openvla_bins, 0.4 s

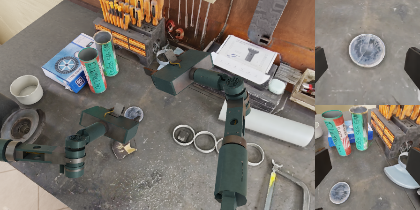R 3 -125 789, -59 -29 76, 74 -56 37, 80. L -107 35 870, 30 -18 94, 91 35 -23, 79. Camera 813, 0 -56 -83

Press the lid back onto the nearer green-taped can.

128 128 128 128 128 128 255 131 125 136 128 128 128 255
